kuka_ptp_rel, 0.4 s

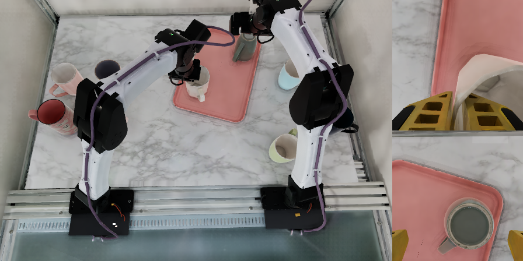R joints 15 128 122 -51 4 11, 549 -183 148, 52 5 -85, 3 -100 -5, 87. L joints -37 125 111 -61 -9 -27, 400 32 97, 28 -3 -96, -15 -99 -1, 7. Camera -34 7 810, 32 -1 -95, -2 -100 0

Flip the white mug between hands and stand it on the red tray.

R: PTP_REL {A1 0.26, A2 0.00, A3 0.16, A4 -0.38, A5 0.09, A6 -0.02}
R: GRIP(87.0)
L: PTP_REL {A1 -0.34, A2 0.13, A3 0.21, A4 -0.13, A5 -0.10, A6 -0.32}
L: GRIP(0.0)
